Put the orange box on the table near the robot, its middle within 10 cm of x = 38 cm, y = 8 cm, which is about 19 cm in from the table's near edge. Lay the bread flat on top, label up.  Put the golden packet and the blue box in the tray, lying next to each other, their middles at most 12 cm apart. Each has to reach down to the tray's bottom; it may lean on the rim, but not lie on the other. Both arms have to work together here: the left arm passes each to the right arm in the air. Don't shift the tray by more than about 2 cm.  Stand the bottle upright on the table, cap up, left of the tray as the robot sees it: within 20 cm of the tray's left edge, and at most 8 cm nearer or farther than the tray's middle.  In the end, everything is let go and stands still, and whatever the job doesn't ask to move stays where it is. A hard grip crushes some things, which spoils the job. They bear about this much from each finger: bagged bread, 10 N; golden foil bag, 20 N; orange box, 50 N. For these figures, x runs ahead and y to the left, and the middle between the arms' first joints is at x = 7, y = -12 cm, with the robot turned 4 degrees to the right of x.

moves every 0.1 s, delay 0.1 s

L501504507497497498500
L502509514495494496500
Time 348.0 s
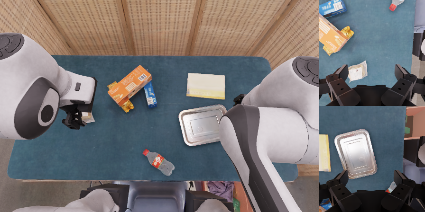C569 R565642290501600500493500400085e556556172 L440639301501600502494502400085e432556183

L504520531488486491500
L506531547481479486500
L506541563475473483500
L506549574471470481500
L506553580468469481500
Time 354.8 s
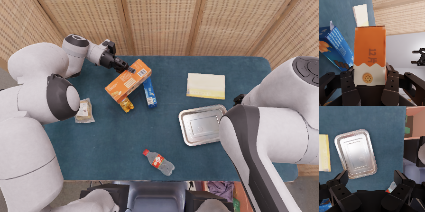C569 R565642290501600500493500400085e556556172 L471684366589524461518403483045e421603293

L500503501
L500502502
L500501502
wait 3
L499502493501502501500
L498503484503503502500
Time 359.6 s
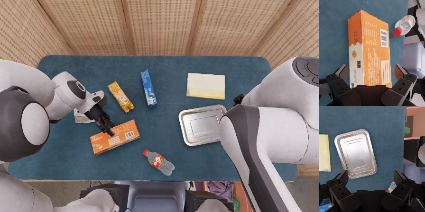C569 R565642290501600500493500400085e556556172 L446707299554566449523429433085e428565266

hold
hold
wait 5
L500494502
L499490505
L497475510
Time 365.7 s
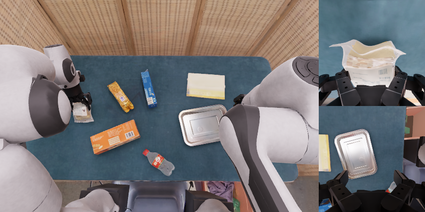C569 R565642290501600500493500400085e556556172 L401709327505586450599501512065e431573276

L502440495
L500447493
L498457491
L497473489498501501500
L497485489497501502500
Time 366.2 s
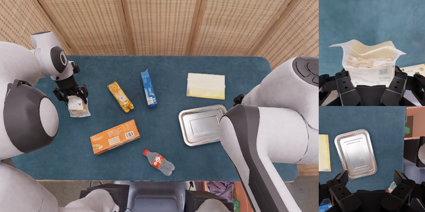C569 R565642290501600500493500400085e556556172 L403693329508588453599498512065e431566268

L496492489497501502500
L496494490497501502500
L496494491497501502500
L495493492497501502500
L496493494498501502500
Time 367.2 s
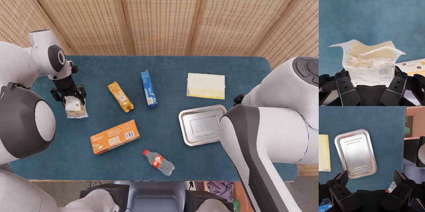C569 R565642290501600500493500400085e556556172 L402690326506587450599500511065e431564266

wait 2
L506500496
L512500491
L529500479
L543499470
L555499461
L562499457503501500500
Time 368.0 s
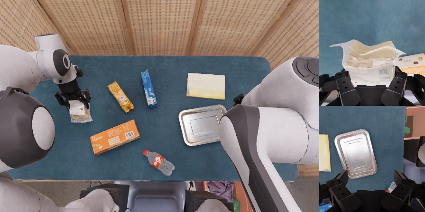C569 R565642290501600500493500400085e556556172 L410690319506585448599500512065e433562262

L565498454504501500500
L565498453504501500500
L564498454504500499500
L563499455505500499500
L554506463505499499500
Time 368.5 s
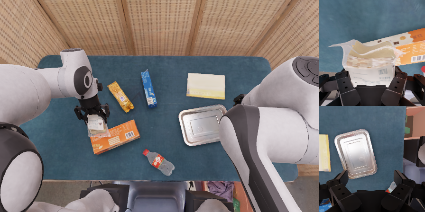C569 R565642290501600500493500400085e556556172 L433690302503585447600502509065e436554249

L546512470505498498500
L531520482504498498500
L519525493503497498500
L510523501503497498500
L506519505502497498500
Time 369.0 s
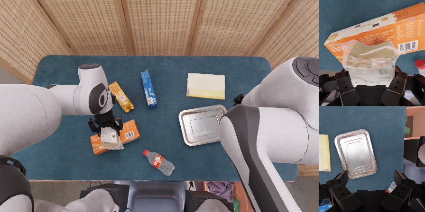C569 R565642290501600500493500400085e556556172 L446694290502586449600502508065e438552241

L506514508502498498500
L506511508502498498500
L506508509502498498500
L506507508502498498500
L506507508502498498500
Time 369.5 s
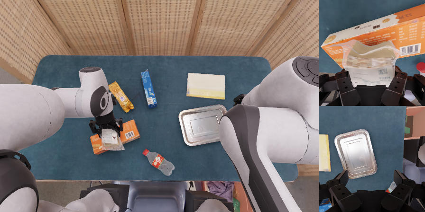C569 R565642290501600500493500400085e556556172 L446696290502586449600502508065e438552243

L506507508502498498500
L505506507
L503504505
L501502504
L499500504
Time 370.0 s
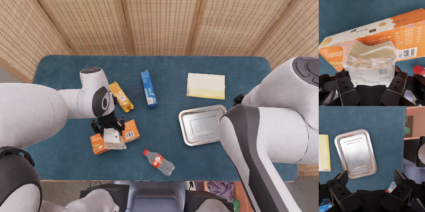C569 R565642290501600500493500400085e556556172 L448698291504587450599501510065e439553244

L499499503
L499499503
hold
hold
hold
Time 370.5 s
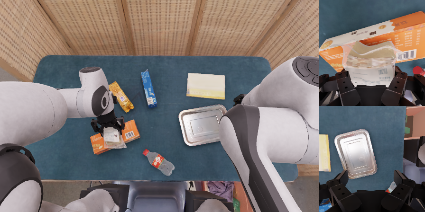C569 R565642290501600500493500400085e556556172 L447698292505587451599500510065e439553245

hold
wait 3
L500500499499500500520
L500502499499500500520
L500501499499500500517
L500501499499500500509
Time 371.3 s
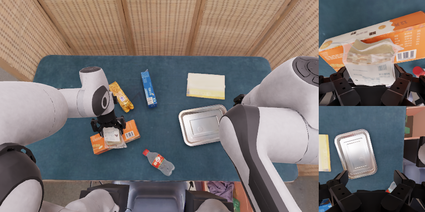C569 R565642290501600500493500400085e556556172 L447698292505587451599500510081e439553245

L500493501
L500484503
L499466508500502499500
L498450512501503498500
L496446519503512495500
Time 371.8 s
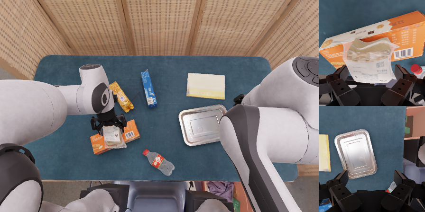C569 R565642290501600500493500400085e556556172 L448695294505586449600499510085e438553244

L492447524505520492500
L490459529507531488500
L489471533508538485500
L488479535508543483500
L488483536508545482500
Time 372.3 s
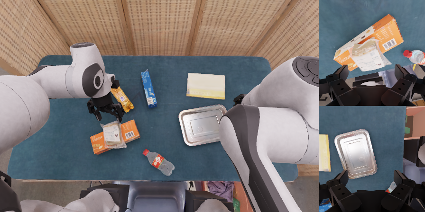C569 R565642290501600500493500400085e556556172 L448679305505589455596483478085e436551238

L487485538508546482500
L487486539507547482500
L487488540507547482500
L488489541507547482500
L489497541507547482500
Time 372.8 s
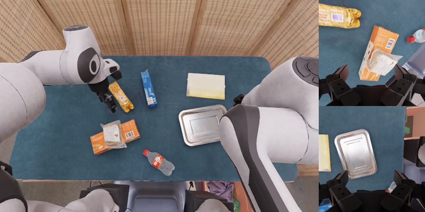C569 R565642290501600500493500400085e556556172 L447673319506593463560467427085e436551240

L490504541507546481500
L492514542507546480500
L493521544508546480500
L494527546509545480500
L495529547509545480500
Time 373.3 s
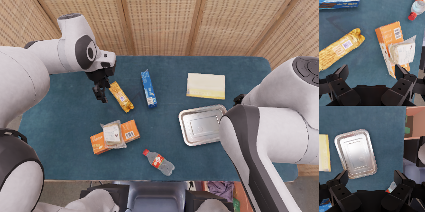C569 R565642290501600500493500400085e556556172 L444675333510594468498468405085e437555250

L496529547509545479500
L496528548510545479500
L496527547510544480500
L495526546510542481500
L497521539508534485500
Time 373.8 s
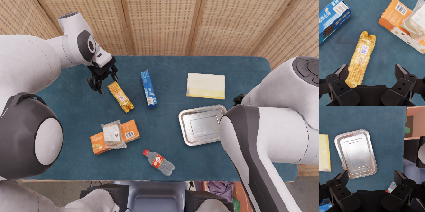C569 R565642290501600500493500400085e556556172 L443684348519593469439486422085e436563264

L498516532506526488500
L499508521503516493500
L500502512501508496500
L500498506500504498500
L500496503
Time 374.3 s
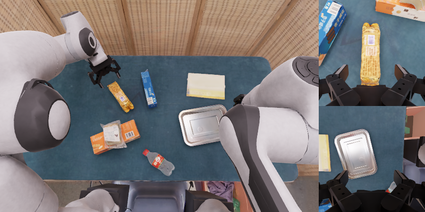C569 R565642290501600500493500400085e556556172 L442690357522593470420500440085e434570273

L499496502
L499496501
L499497501
hold
hold
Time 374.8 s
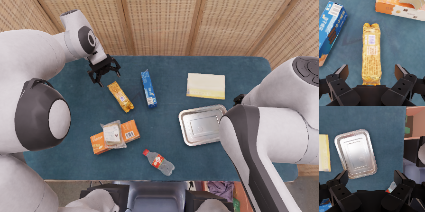C569 R565642290501600500493500400085e556556172 L442689357523592469419500441085e434570273

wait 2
L500506499
L501512498
L502527497
L504540496
L504551496
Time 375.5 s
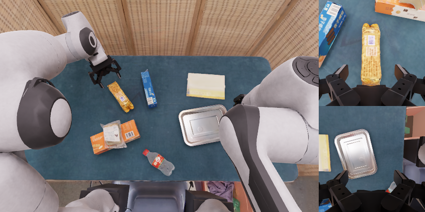C569 R565642290501600500493500400085e556556172 L443692357523592468419499442085e434572275

L505558495
L505554494
L504547494503499501500
L502532496503499501500
L501520498503499501500
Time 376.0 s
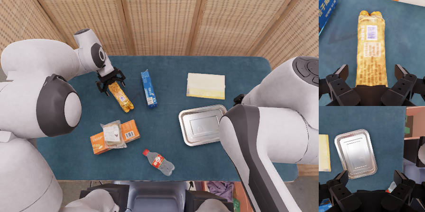C569 R565642290501600500493500400085e556556172 L444711354522592467419499442085e434579281

L500510500503499500460
L500504501503499500460
L500502501503499500462
L500501501503499501471
L500501501503500501480
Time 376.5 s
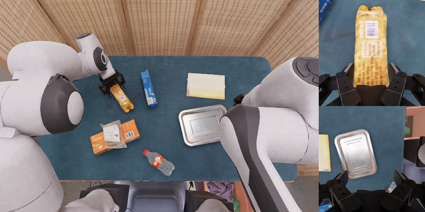C569 R565642290501600500493500400085e556556172 L445715354522592467419499441059e434581282

L500502501503500501489
L500499499
L499497499
L499489499
L499481499
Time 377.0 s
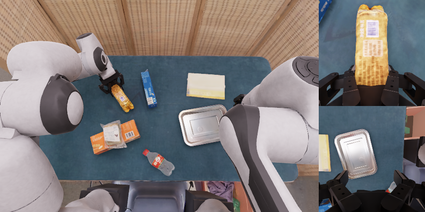C569 R565642290501600500493500400085e556556172 L445715355522592468419499441044e435580282

L499461499
L499442497
L499428494
L498420491
L497431488
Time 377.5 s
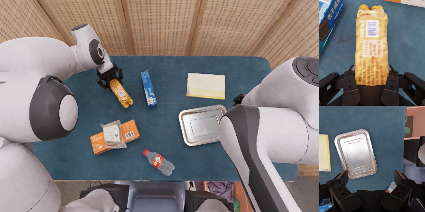C569 R565642290501600500493500400085e556556172 L445701357523593471419502442044e434575277

L495446487498499502500
L494469486497499503500
L493485486497499503500
L493494487496499503500
L494497488496500503500
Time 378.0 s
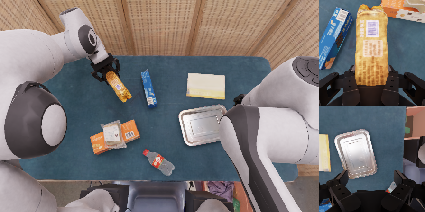C569 R565642290501600500493500400085e556556172 L446686357525593472419504441044e434568270

L494496490497500503500
L494495491497500503500
L495494493497500503500
L496495495498500502500
L498496497
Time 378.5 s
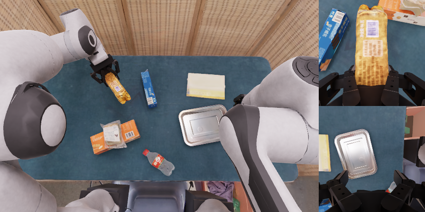C569 R565642290501600500493500400085e556556172 L445686355523592470419501441044e434567270

L499498499
hold
hold
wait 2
R492505504500500502500 L508500496500497501500
R484509508500499505500 L514500491500494501500
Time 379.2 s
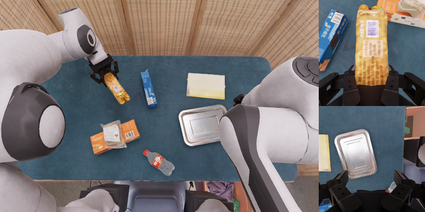C569 R565642290501600500493500400085e556556173 L444685354522592469419500441044e434566269

R465521517500498510500 L530499480501487500500
R448531527501498515500 L544498471502482500500
R436541534500497519500 L557497462503476499500
R431547537500496521500 L564496456503473499500
R432548538499496521500 L566495452503471499500
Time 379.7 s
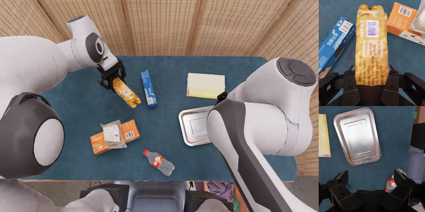C569 R549649296487599502495501400085e559553180 L457685346526592472431497428044e437562262

R435548538499496521500 L565494451503470499500
R449538533499497516500 L563494451503470499500
R462529530500498512500 L561493452503470499500
R478516524501499507500 L560494453503470499500
R489507518501499505500 L560494454503470500500
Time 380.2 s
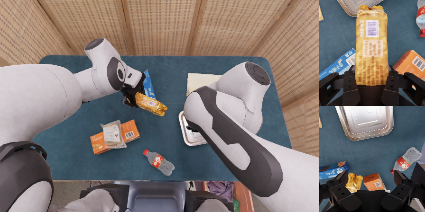C569 R528663305466594499499499400085e561548200 L482684328534592482460497408044e442554247

R495501513501499503500 L557494456503470500500
R498499510 L555494459503471500500
R498499508 L542494469503477500500
R497500507 L530495478503482500500
R498500506 L516496491503488499500
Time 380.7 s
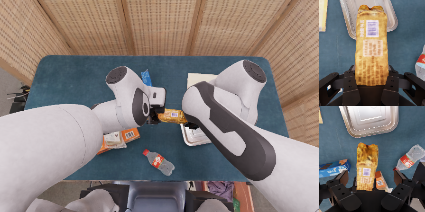C569 R527664308463593500499499400085e560548205 L503683310536593494491498400044e445550234

R499501505 L506497500502492499500
R499501503 L502497504502495499500
R500501502 L502498506502496499500
L502498506502497499500
L502498506502497499500
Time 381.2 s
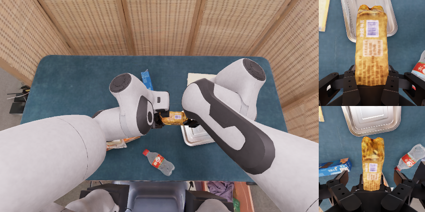C569 R526664309462593500500499400085e560548206 L505683308536593497497498400044e445550231

L502498505502498499500
L502499503
L502500501
hold
hold
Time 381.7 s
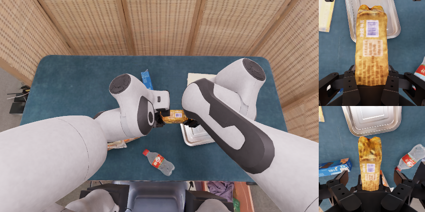C569 R526664309463593500500500400085e560548206 L506682309537593500500500400044e445550230

hold
hold
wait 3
R500504499
R500508500500499500500
R498519500500497500500
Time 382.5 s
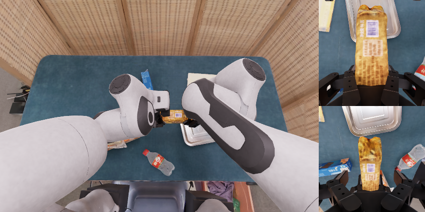C569 R526664309462593500500500400085e560548207 L506682309537593500500500400044e445550230

R495530500500496500500
R492540500500497500500
R490546499
R490542498
R491536498
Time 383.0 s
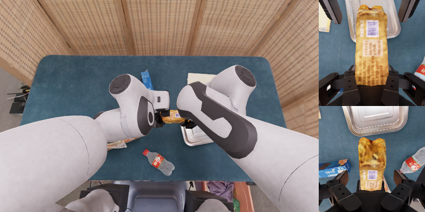C569 R524674310461592500503501400085e559548214 L506682309537593500499500400044e445550230

R493526499
R495517499
R496510499500499499460
R497505499500499499460
R498503500500499499460
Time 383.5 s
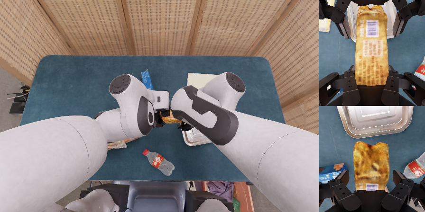C569 R522681310462593499503500400078e557549220 L506682309537593500499500400044e445550230

R498503500500499499469
R498503500500499499478
R498503500500499499488
R499503499
R499503499
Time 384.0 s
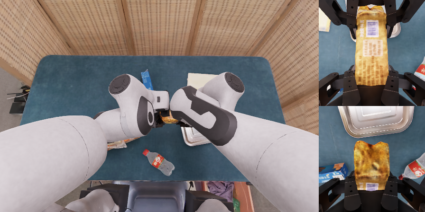C569 R522681310462593499504501400043e556549220 L506683309537593500500500400044e445550231

R500502499
L502498501
L502498501
L502498501
L502498501
L502498501
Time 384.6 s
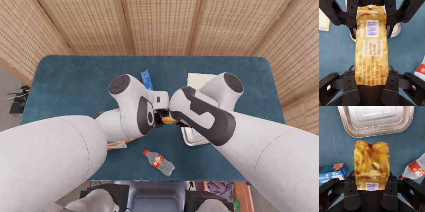C569 R521682309463593499504501400043e556549221 L505683309537593500500500400044e445550231

L502498501500500500540
L502497501500500500540
L499490501500500500539
R502499501 L494484499500500500530
R505497503 L484471499499502500521
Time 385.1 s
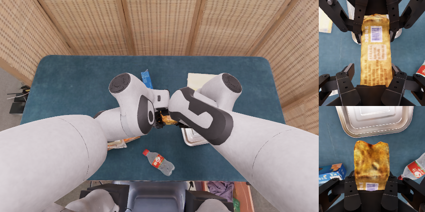C569 R521683309463593498504500400043e556549221 L507681310538593501500501400068e444550230

R507497503 L476459500498503501513
R515498503 L468465516498512501500
R522500502 L465475530498520502500
R535505499500498501500 L466499549498532502500
R546510495500497501500 L469520564497541502500
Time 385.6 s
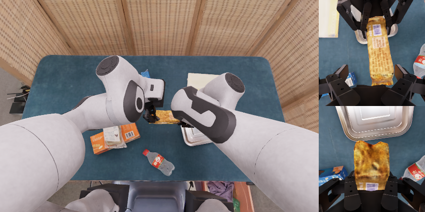C569 R525683310463593499504500400043e556549222 L500668316538592497485503401085e441549226

R559517488499495501500 L472536576496546502500
R567522484499494501500 L475546583496549503500
R571524481499492501500 L477550587495550503500
R571525480499492502500 L478550588495551503500
R567526481499492502500 L478546586496549502500
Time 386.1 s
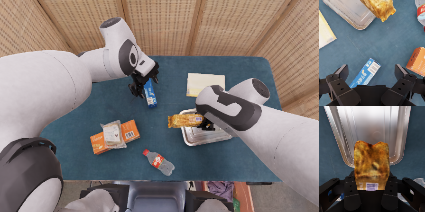C569 R548690307464593498509501400043e560550226 L491676341529593478432503427085e444558254

R563526482499492502500 L477543584496547502500
R547530486499493502500 L479535568496538502500
R532533491499494502500 L482528554497529502500
R515533497499496502500 L486519535497517502500
R503532503 L489511520497509503500
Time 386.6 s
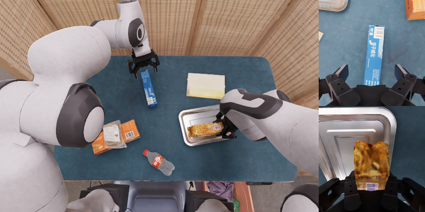C569 R569701300464593494516500401043e564553234 L486687366514593466405503469085e447579280

R498525506 L490506509497504503500
R497518507 L490503504498502503500
R498510508 L490503501498501503500
R498504508 L490504499498501503500
R499500507 L492505499498501502500
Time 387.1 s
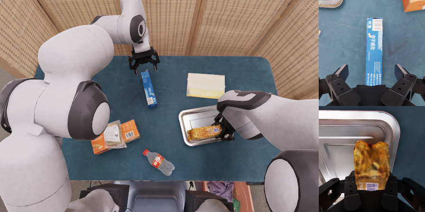C569 R570710300464593491518498402043e563556243 L485688369511593465403502475085e448585284

R498498506 L494504499
R498498506 L497503500
R498498505
R498498504
R499499503 L501498500
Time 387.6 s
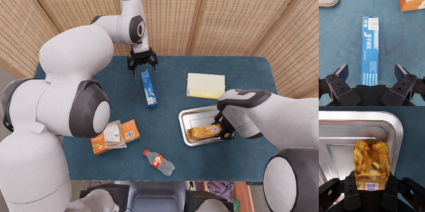C569 R569710301464593493518499402043e563557244 L483690369509593463403500475085e448586285

hold
hold
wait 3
R500504499 L501506498
R500507499 L502512497
R500509499 L503527495
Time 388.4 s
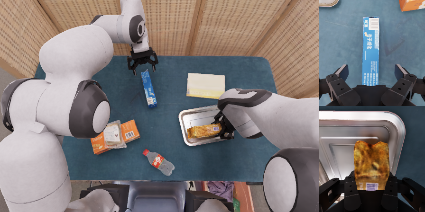C569 R569710301463593494517500402043e563557244 L484690369510593463403500475085e448586285

R500511499 L504540493500501501500
R500509500499500500514 L505552492
R501507501499500500514 L505559492
R501504501500500500512 L504555492
R501503501 L503548493
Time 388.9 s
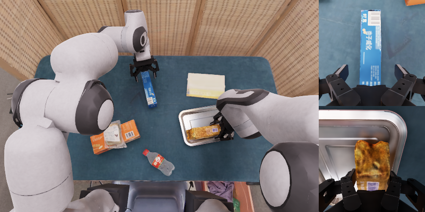C569 R569712301463593493517500402056e563558246 L485704367509592461403499476085e448591288

R501496500 L502534496503501500500
R501490500 L502522498503501500500
R501474500 L501512500503501500460
R500459500 L501506501503501500460
R490446503499502500500 L501504501503501500460
